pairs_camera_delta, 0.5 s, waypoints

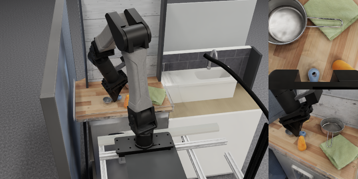R -88 37 1192, 37 64 67, 45 51 -73, 15. Camera 755, 1 -80 -60

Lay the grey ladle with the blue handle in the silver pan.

position x=+3 y=-49 z=-1 rotation rx=+5.2 ry=-0.8 rz=+0.7 grip=-15
